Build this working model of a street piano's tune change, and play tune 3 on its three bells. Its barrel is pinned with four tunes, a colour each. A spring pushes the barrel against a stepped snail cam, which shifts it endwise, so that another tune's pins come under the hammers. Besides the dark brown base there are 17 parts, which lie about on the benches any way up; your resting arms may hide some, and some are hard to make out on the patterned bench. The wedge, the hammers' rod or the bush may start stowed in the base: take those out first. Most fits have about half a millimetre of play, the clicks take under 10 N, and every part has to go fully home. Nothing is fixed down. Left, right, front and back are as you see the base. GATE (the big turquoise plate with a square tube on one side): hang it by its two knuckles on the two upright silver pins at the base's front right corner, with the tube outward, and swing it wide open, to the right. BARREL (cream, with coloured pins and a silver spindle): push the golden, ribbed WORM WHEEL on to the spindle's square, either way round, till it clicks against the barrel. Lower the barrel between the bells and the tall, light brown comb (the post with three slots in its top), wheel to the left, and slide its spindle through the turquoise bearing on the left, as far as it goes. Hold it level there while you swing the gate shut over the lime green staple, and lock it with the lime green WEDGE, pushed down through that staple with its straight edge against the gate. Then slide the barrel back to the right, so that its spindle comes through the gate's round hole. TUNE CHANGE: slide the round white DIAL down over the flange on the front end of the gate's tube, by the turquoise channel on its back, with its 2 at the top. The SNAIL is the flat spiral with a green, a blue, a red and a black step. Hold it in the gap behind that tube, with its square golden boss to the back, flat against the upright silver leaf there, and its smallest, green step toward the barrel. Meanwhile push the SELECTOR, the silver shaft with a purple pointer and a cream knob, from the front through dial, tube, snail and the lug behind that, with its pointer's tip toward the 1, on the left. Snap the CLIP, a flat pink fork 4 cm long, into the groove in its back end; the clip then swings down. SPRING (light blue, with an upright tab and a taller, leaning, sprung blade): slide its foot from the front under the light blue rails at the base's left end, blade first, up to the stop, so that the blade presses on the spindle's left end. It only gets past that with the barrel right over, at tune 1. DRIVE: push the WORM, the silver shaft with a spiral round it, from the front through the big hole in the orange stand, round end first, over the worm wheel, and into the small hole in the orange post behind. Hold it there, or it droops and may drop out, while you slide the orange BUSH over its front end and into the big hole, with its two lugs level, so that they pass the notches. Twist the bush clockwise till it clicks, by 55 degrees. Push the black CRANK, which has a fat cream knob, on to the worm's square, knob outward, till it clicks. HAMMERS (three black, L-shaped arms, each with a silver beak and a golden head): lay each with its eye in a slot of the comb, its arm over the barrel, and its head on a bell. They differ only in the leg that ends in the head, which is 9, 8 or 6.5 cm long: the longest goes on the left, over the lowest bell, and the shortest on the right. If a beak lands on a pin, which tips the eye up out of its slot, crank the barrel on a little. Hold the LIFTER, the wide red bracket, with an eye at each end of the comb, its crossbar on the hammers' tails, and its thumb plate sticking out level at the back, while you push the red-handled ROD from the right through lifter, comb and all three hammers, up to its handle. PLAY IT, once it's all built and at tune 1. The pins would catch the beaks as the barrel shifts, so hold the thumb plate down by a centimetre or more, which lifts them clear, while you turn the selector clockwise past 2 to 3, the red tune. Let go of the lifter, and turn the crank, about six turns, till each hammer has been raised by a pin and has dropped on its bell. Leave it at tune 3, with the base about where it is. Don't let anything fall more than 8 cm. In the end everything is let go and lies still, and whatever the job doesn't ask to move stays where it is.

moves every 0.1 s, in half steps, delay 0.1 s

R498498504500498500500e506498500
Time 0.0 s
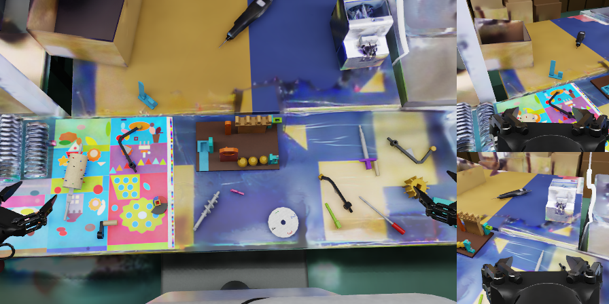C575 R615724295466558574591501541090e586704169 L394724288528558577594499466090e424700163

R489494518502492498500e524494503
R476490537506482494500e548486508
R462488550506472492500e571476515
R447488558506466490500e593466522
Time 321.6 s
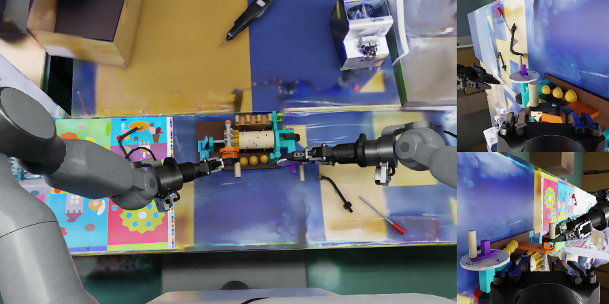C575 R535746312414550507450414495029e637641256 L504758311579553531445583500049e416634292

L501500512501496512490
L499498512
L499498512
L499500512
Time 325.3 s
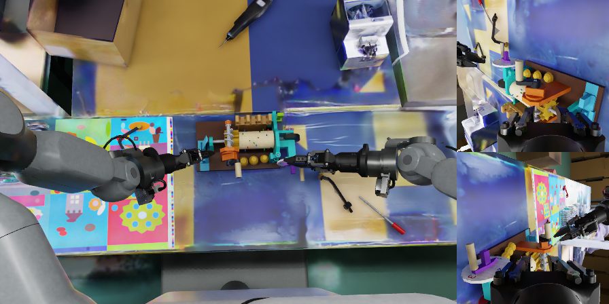C575 R536746309411544514456410504029e639643253 L486755315567567533432572491037e412619288

R507506474489518512500 L436512543493490520500
R507506480494512508500 L461508530495494514500
R507508478492512508500 L457508524495492514500
R505502480489516512500 L441514519491488520500
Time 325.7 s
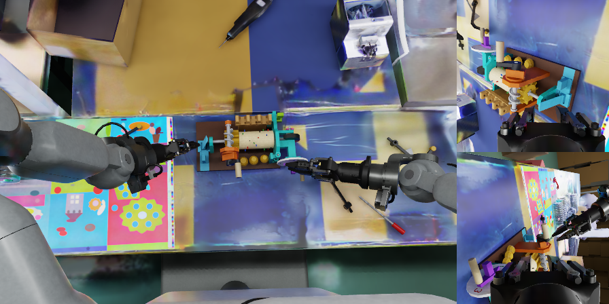C575 R537747306410539521463408513029e640644250 L476758321556576533424563483037e413615287

R507508472487516511500 L433514525493488522500
R509508472487518511500 L435512517493490522500e500482494
R509508472487520513500 L428514507491488522500e498484494
R507508472489518512500 L438512505491488518500
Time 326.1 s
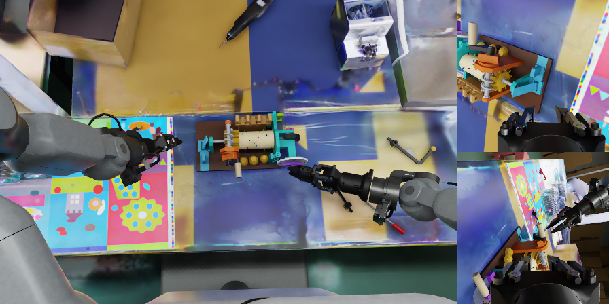C575 R538747303410532529474406524029e641646247 L463761323541586532417549473037e414611287

R507508472489518512500 L436514499491488520500
R507504474487518513500 L432514493491488524500
R507508472487516511500 L436512489491490522500
R507508474489518512500 L441512487491490520500
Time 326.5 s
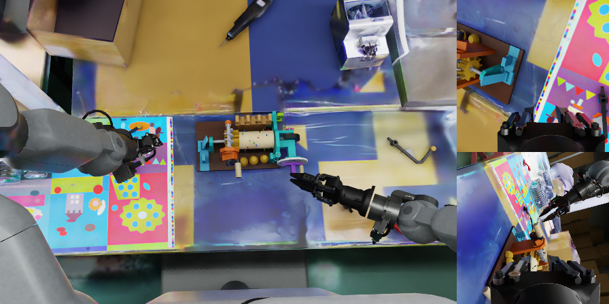C575 R539747299412526539487407533029e641648245 L449764322524593528414534463037e416608287

R505508472487518511500 L437514485491488522500
R503508470487516511500 L441512487493488520500
R501504482494510508500 L464506494495494512500e498502500
R499506488 L470506495496496510500
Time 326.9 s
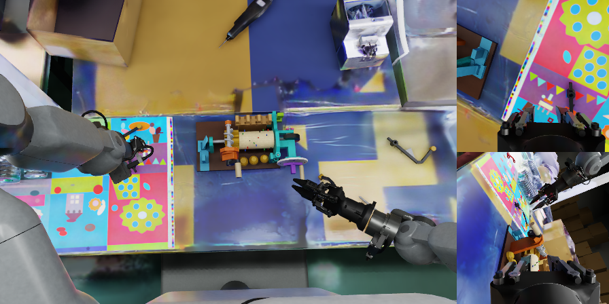C575 R540748296415522548498408540029e641650244 L437766319509597524413520455037e418608288

R498502496 L470508495496494508500
L472508495496494508500
L474508495496494508500
L480506495498496508500
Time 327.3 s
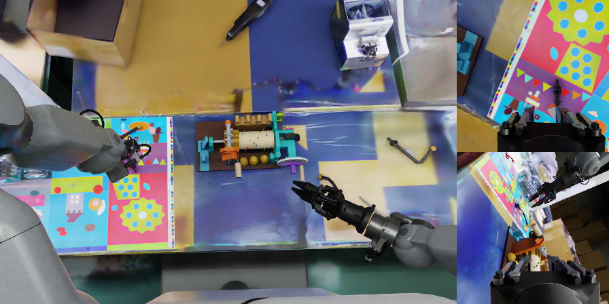C575 R540749295415522548499409541029e641650244 L432767318503598521414513451037e418608288

L482506495498498506500
L486506495
L486504495498498504500
L488504495
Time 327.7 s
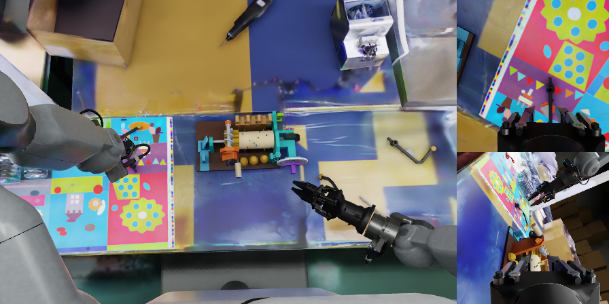C575 R540749295415522548499409541029e641650244 L429768317499598520414509450037e419608289

L488504497498496504500
L486504497498496504500
L492504500
L496504498
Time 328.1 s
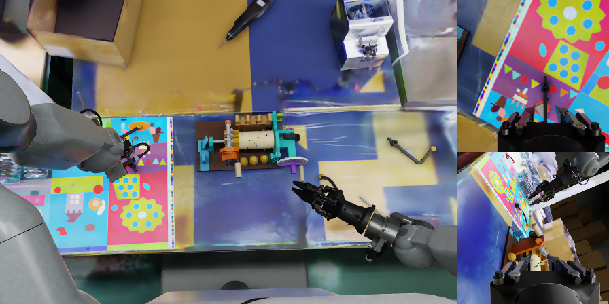C575 R540749295415522548499409541029e641650244 L427768317497598519415507448037e419609289

L498502498
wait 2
L504522490
L509542482
L511532484
L510526492
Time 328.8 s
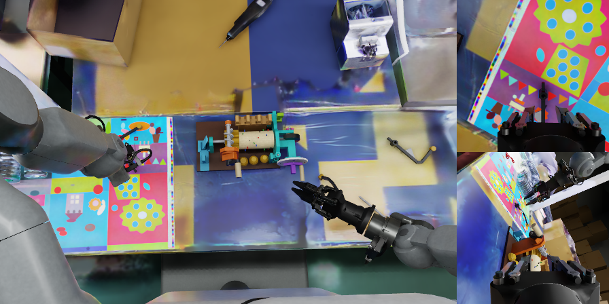C575 R540749295415522548499409541029e641650244 L427773314496598518415506448037e420613291

L510528496
L510530490
L506524496
L504520502
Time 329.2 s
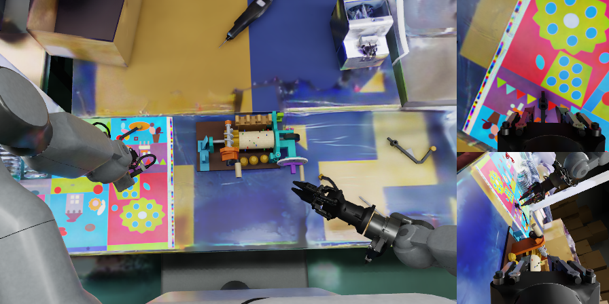C575 R540749295415522548499409541029e641650244 L429779313496598518415506448037e420618292

L502516504
L502510504
L502508504
L504508504
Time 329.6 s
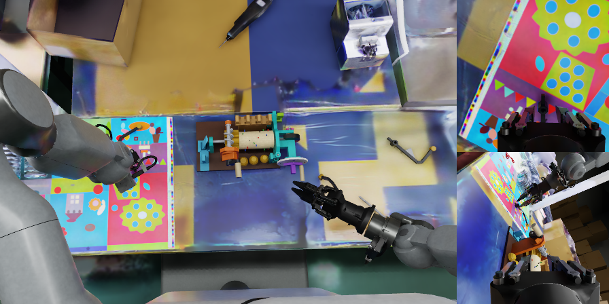C575 R540749295415522548499409541029e641650244 L429782313496598518415506448037e421621293

L504510504
L502510504e490512498
L502510504e490512498
L500508504
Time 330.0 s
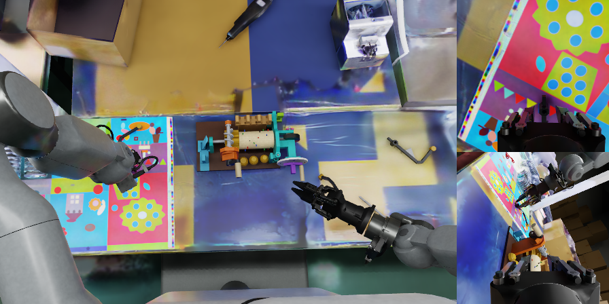C575 R540749295415522548499409541029e641650244 L429784313496598518415506448037e420623293

L502504504502500500464
L502500502502500500464
L502500500500500498477
L504500500500500498485
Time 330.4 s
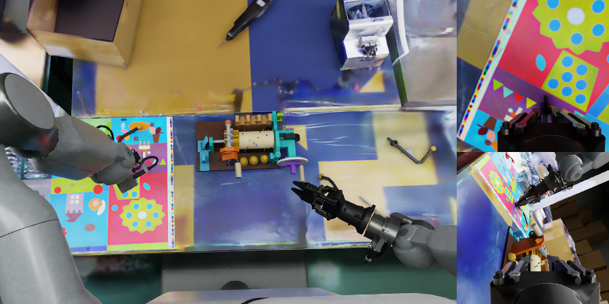C575 R540749295415522548499409541029e641651244 L429784314496598519415507448016e420624293

L502500500500500500485
L502500500500500500485
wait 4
R470498499 L500476500
R440498499 L500450500
R438494495 L498452504
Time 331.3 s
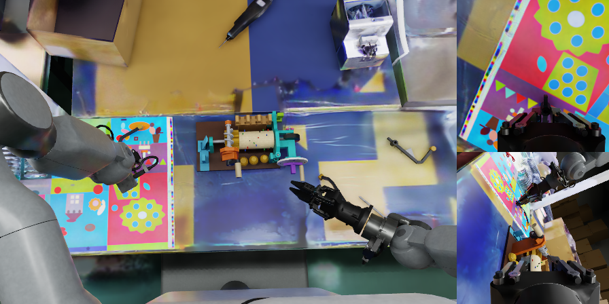C575 R537749295416523549499409541029e641651245 L429781313496598519415507448016e419621292

R442494497 L498448500
R440498499 L496434498
R436496497500496502500 L496430502
R462496496 L496432500
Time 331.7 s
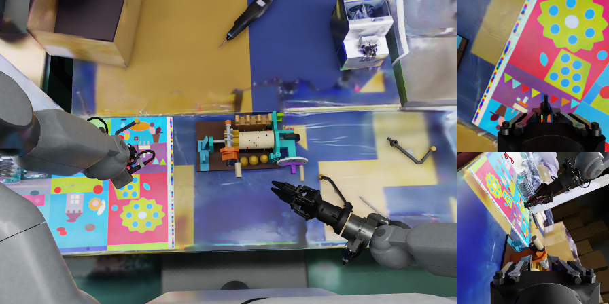C575 R525749294416523549499409541029e638655250 L429769314496598519415507448016e418610289

R488498501 L498430498
L498426502
L498452502
L496450502
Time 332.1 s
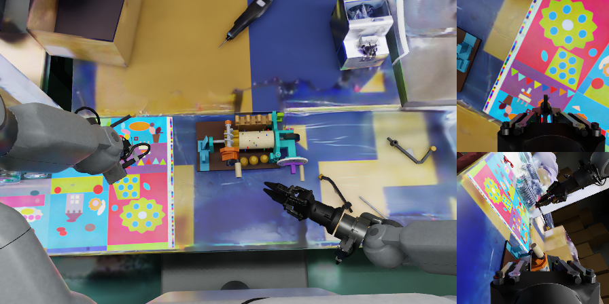C575 R522748294415522547499409541029e637656252 L430756314496598519415507448016e417597283

L496436498e486448461
L498424504e486440451
L502452502
L498452502
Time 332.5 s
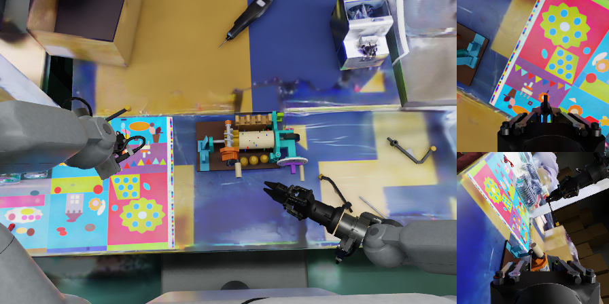C575 R522748294415522547499409541029e637656252 L430744314496598519415507448016e416587276

L496438498
L498424504
L498452502
L504452500498498498490
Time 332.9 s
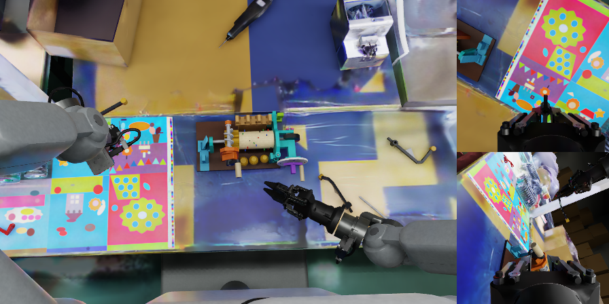C575 R522748294415522547499409541029e637656252 L430733314497598519415507448016e416578268

L510438496494496496490
L512424507496494494490
L508452504
L526464503492492490490
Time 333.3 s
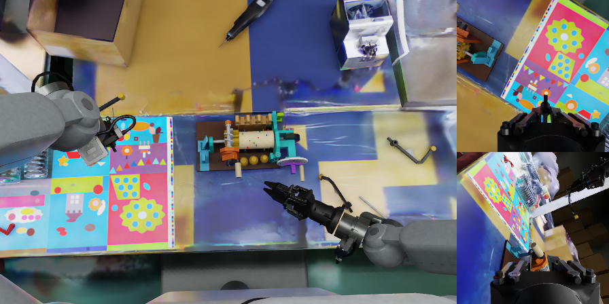C575 R522748294415522547499409541029e637656252 L432721313499599515417508445016e415572261

L548462492483484481490
L532466509491488488490
L532480507491488488490
L550488498483482481490
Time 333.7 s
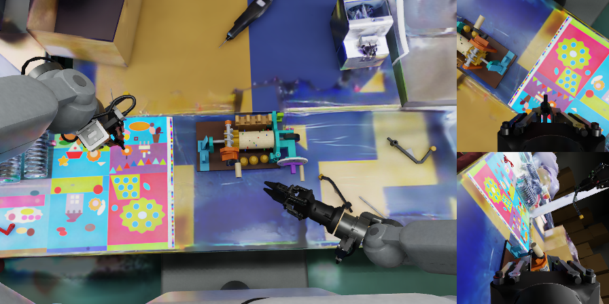C575 R522748294415522547499409541029e637656252 L439716311508600505423510437016e415570258

L558490499479480479490e485522517
L556492499479480479490e483526519
L558494499479480477490
L556496499479480477490
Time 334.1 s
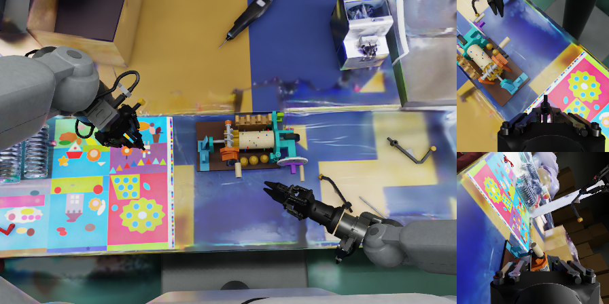C575 R522748294415522547499409541029e637656252 L452714309524597492435510424016e413574261

L556498499481480479490
L556500499479480479490
L558500497479482477490
L556500497479480477490
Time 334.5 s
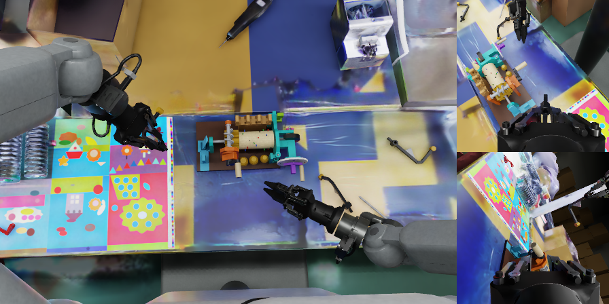C575 R522748294415522547499409541029e637656252 L465713307542589482449506414016e411580267

L556500495479480477490
L556500497479480479490
L556500495479480479490
L556500495479480477490e473552517
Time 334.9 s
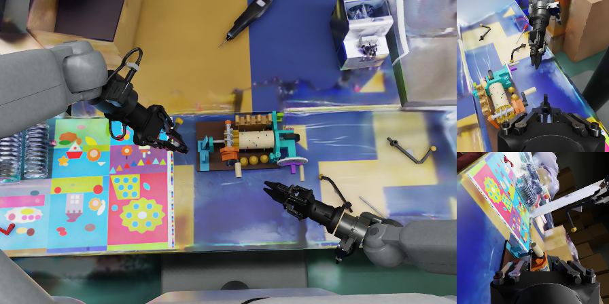C575 R522748294415522547499409541029e637656252 L478713306559577476463499407016e409588272

L556500495477480477490e471554517
L558500495477480477490
L558500495479480479490
L556502493479480479490
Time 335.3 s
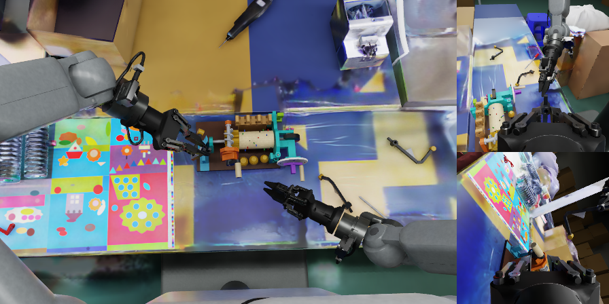C575 R522748294415522547499409541029e637656252 L490712304575561474476489404016e405598276

L556504493479480477490
L556506493477480477490
L556508493477480477490
L558510495479480477490
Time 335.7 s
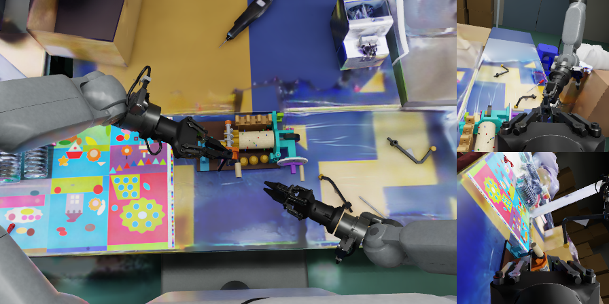C575 R522748294415522547499409541029e637656252 L503713302587543478488475404016e403609279

L556518493479480477490
L552522492479482479490e491578512
L532518495487488487490e490556504
L516522501494494494490
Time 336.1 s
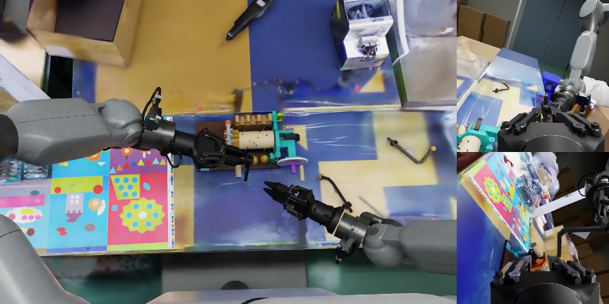C575 R522748294415522547499409541029e637656252 L514716300595527485496463407016e402622282

L508528504498496498490
L506532502498496498490
L504526502e496536500
L504522502498498498490e494532498
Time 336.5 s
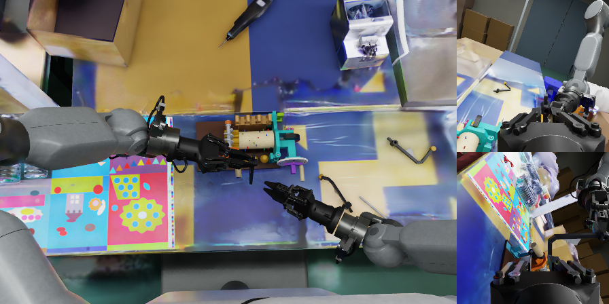C575 R522748294415522547499409541029e637656252 L516721300596524487497461408016e402629283

L502516504
L502512502
L502510502
L502510502498500500490e494520496
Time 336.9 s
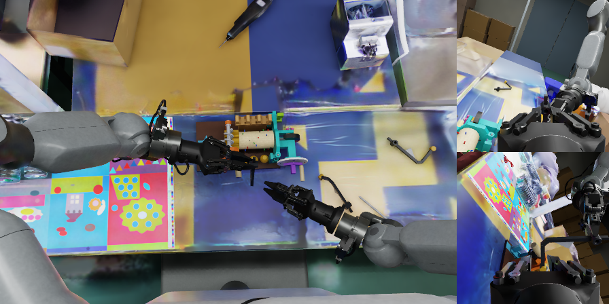C575 R522748294415522547499409541029e637656252 L516724300596523487498460409016e402634283

L502510502e492522494
L502510504500498498490
L500508504
L498504502
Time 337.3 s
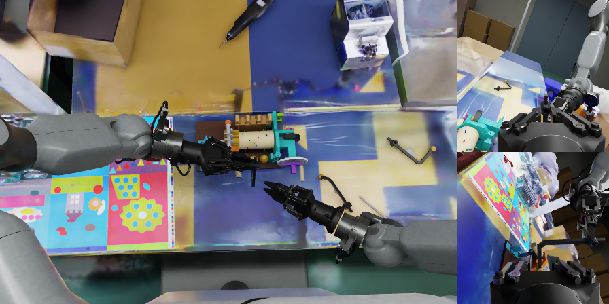C575 R522748294415522547499409541029e637656252 L517726300597522488498459409016e401637283

hold
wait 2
R484504507502500498500
R473506515
R469504515
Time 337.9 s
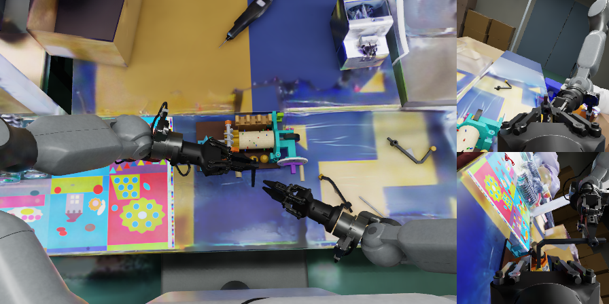C575 R521749296415523548498408540029e636657253 L517726300597522488498459409016e401637283

R475506511
R480506507
R484506505
R488504503
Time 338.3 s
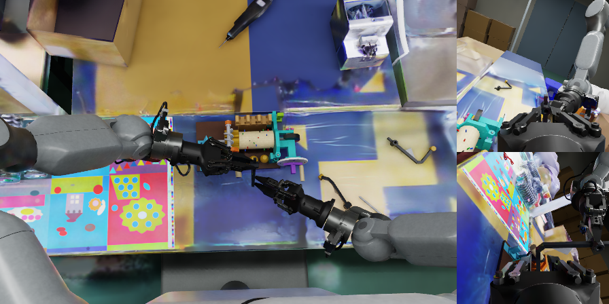C575 R516750298415522548498408540029e634659256 L517726300597522488498459409016e401637283

R490504504
R492504504
R492504504
R492504504
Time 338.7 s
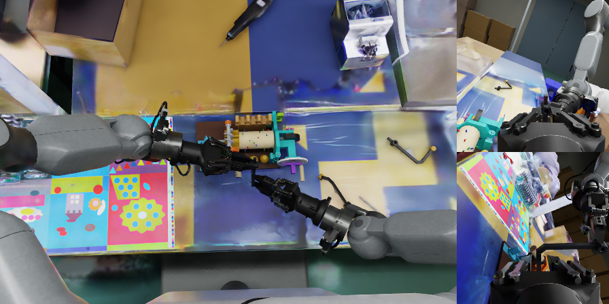C575 R514750299415522548498408540029e633661257 L517726301597522488498459409016e401637283

R490504504
R494502500
R498502498502500500470
R500502498502500500470
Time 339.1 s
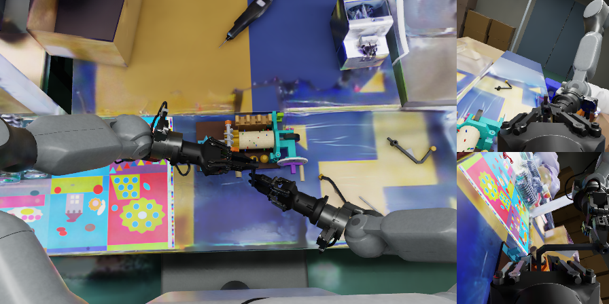C575 R513751300415522548498408540024e632661258 L517726301597522488498459409016e401637283

R500500498500500500481
R500500498500500500493
R500500498500500500493
R500500498500500500493
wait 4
L500502500500500500514
L500502500500500500510
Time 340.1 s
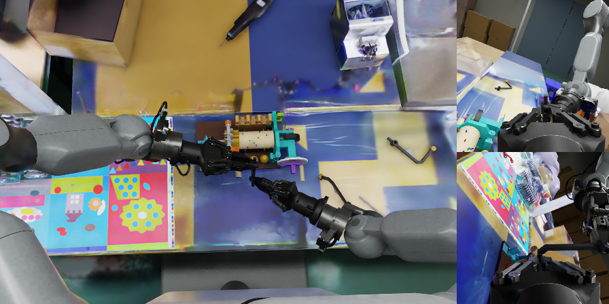C575 R513751300415522548498408539008e632662258 L517726301597522488498459409016e401637283

L500500500500500500507
hold
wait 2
L482496501
L462492504
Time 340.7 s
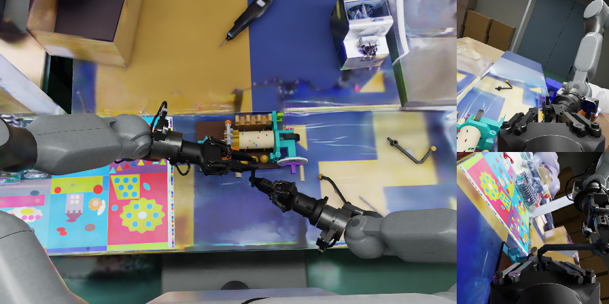C575 R513751299415522548498408539008e632662258 L516726301597522488498459409025e401637282

L452490508
L452490510
R498500508488500499493 L444506507504496510500
R495500514476500501493 L434524507507492522500
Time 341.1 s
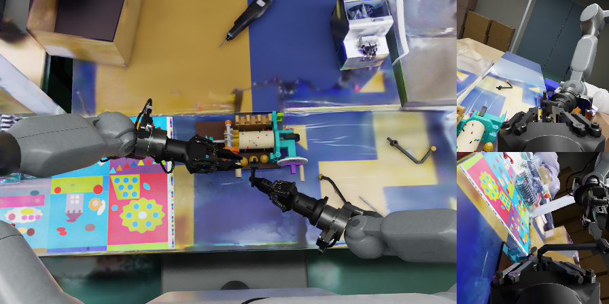C575 R513751300415523547498409541008e632661258 L507725302597523488499459409025e396634278

R495492520478500501493 L438524501507494522500e464470464
R495492522478500501493 L440520501507494520500e466474462
R495492522474498501493 L436522503509492520500
R495490522478498501493 L444518501507494518500
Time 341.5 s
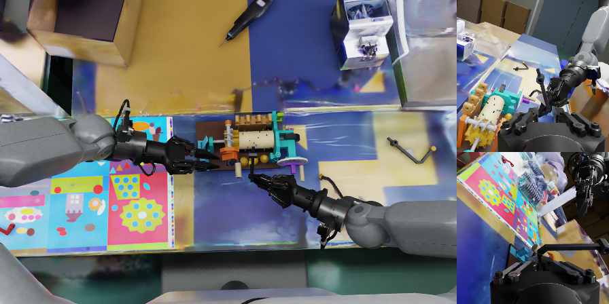C575 R512752302415532541498419559008e633657258 L493731303592540495510466407025e389628272

R495488524482500501493 L444520499507494518500
R493494520478500499493 L438522501509492520500
R493492520476498499493 L434524501509492520500
R493488522478498501493 L434524501509492520500
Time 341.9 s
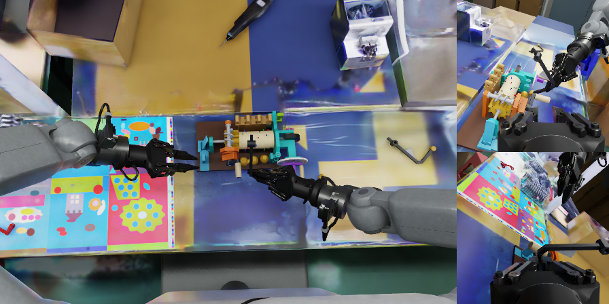C575 R511753305415539534498431573008e633654260 L481736304585553503520474405025e384623265

R495492524478498501493 L434524503509492520500
R495496522478498501493 L438522501507492516500
R491494522478498501493 L438522501509492516500e476494459
R491494522476498501493 L434526501509492518500
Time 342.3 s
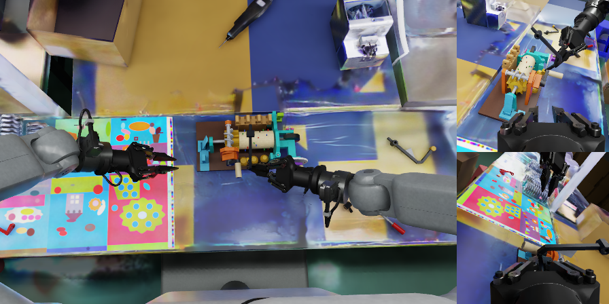C575 R511752308414544526498446584008e633651262 L467741304576564512528484405025e380619258

R491492522478498499493 L438522501509492516500
R491494522480498499493 L438522501509492516500
R489494520480498501493 L436524501509492514500
R491494518480498501493 L442522501509494512500
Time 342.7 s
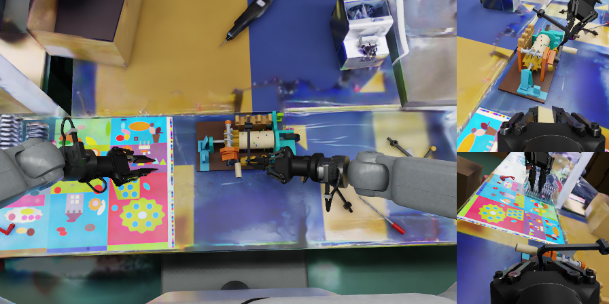C575 R510752311414548517497462593008e631649265 L453747305567572521535495406025e376618251

R493494514486498499493 L458516500506494510500
R491496520480498499493 L482506501502498504500
R489498522468498501493
R489498532466496500493
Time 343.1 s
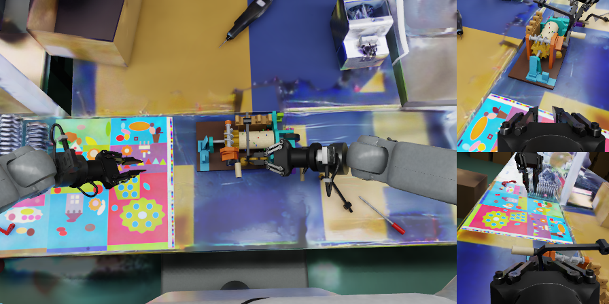C575 R509752313414550508497480598007e628648269 L447749305562574525538500407025e375618247

R489504530466496500493
R491504522482498499493
R492510510
R494514500
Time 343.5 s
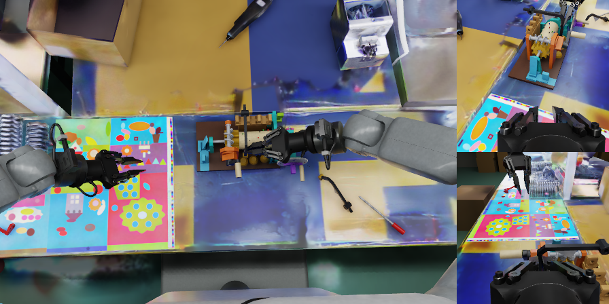C575 R508753317414551498496498600007e623648275 L446749305562574525538500407025e375618247

R496516498498498500493
R496514498
R494510500
R494510498498500502493
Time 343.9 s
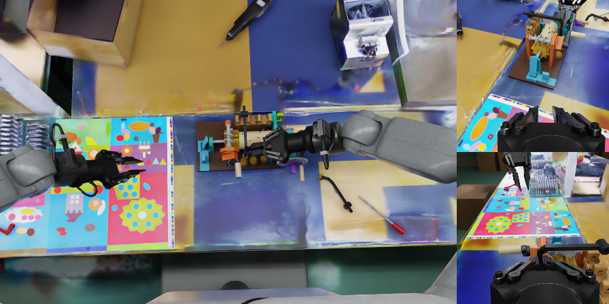C575 R508756318414551497496499600008e621650276 L446749305562574525538500407025e375618247

R494510498
R496512498
R496506498
R496500498
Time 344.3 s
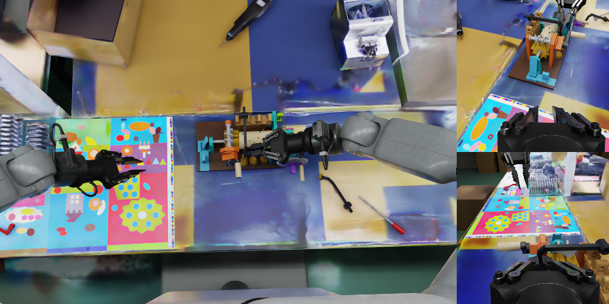C575 R508758318414550497496499600008e620651277 L446749305562574525538500407025e375618247

R494498498
R494498498
R496498498
R496498498
R496500498
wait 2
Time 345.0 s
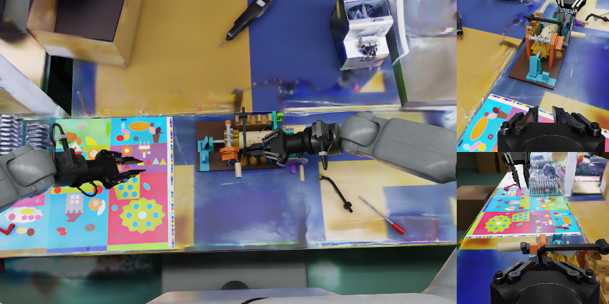C575 R508758318414550497496499600008e620652277 L446749305562574525538500407025e375618247

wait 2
R500508500
R500514500
R500520500498500498493
R500520500
